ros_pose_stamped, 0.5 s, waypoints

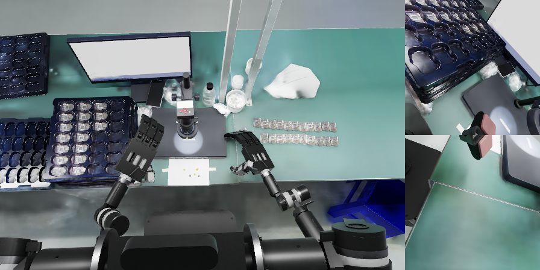R 434 -236 41, 24 97 -9, 70 -24 -67, 117, tips -37 85 166, 68 209 226, 65 237 201, 67 255 168. L 425 165 262, 23 -68 -70, -96 -29 -4, 118, tips -31 -92 165, 54 -217 211, 51 -244 186, 49 -262 153. Camera 60 -48 1466, 34 -2 -94, -4 -100 1
right_pose: {position: {x: 0.4341, y: -0.2356, z: 0.0407}, orientation: {x: -0.708, y: -0.213, z: -0.344, w: 0.579}}
right_gripper: {position: 0.1170}
right_thumb: {thumb_x: -0.0373, thumb_y: 0.0847, thumb_z: 0.1663}
right_index: {index_x: 0.0679, index_y: 0.2092, index_z: 0.2258}
right_middle: {middle_x: 0.0648, middle_y: 0.2369, middle_z: 0.2011}
right_ring: {ring_x: 0.0670, ring_y: 0.2550, ring_z: 0.1677}
left_pose: {position: {x: 0.4245, y: 0.1655, z: 0.2618}, orientation: {x: 0.735, y: -0.556, z: 0.322, w: 0.218}}
left_gripper: {position: 0.1177}
left_thumb: {thumb_x: -0.0314, thumb_y: -0.0919, thumb_z: 0.1648}
left_index: {index_x: 0.0537, index_y: -0.2169, index_z: 0.2108}
left_middle: {middle_x: 0.0511, middle_y: -0.2441, middle_z: 0.1858}
left_ring: {ring_x: 0.0490, ring_y: -0.2618, ring_z: 0.1532}

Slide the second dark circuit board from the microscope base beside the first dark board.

right_pose: {position: {x: 0.4364, y: -0.2306, z: 0.0387}, orientation: {x: -0.717, y: -0.199, z: -0.360, w: 0.562}}
right_thumb: {thumb_x: -0.0370, thumb_y: 0.0846, thumb_z: 0.1668}
right_index: {index_x: 0.0681, index_y: 0.2093, index_z: 0.2258}
right_ring: {ring_x: 0.0666, ring_y: 0.2550, ring_z: 0.1677}
left_pose: {position: {x: 0.4244, y: 0.1654, z: 0.2616}, orientation: {x: 0.733, y: -0.558, z: 0.322, w: 0.218}}
left_gripper: {position: 0.1174}
left_thumb: {thumb_x: -0.0302, thumb_y: -0.0927, thumb_z: 0.1642}
left_index: {index_x: 0.0536, index_y: -0.2169, index_z: 0.2108}
left_middle: {middle_x: 0.0510, middle_y: -0.2440, middle_z: 0.1858}
left_ring: {ring_x: 0.0489, ring_y: -0.2617, ring_z: 0.1532}
